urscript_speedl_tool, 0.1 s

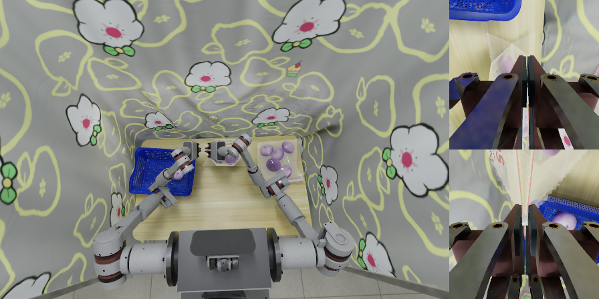R -86 1087 406, -38 86 35, 0 38 -93, 7. L -131 1095 409, 14 92 38, 0 -38 92, 1. Camera 1347, 0 94 35, 100 0 0

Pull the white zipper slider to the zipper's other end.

speedl(in_tool([0.147, -0.004, -0.059, 0.00, 0.03, -0.02]), a=5) # right
rq_move(255) # right
speedl(in_tool([0.000, 0.000, 0.000, 0.00, 0.00, 0.00]), a=5) # left
rq_move(255) # left
